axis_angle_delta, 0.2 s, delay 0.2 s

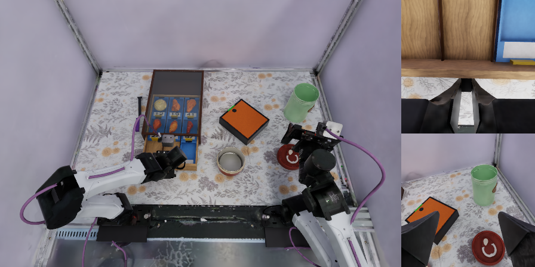R 226 -318 291, 98 -22 -3, -22 -97 -10, 87. L 173 153 56, 54 1 -84, -1 -100 -2, 14. Camera -174 -3 966, 49 3 -87, 1 -100 -2

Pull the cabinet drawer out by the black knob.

right position: 0.0 0.0 0.0
left position: -2.0 0.1 0.1; rotation: -0.84 0.53 -0.05 1.1; gripper: 0.0
